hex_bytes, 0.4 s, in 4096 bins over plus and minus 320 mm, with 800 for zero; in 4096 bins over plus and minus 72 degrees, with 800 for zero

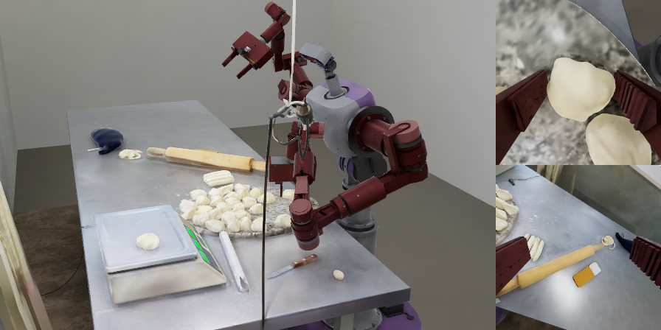R -62 413 2261, -72 63 -29, -60 -35 72, 92. L 153 789 1869, 0 93 38, 100 -1 2, 57. Camera 827, 0 34 94, 100 0 0

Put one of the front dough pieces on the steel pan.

80080080080080080000082A7FA78F8017FF802674
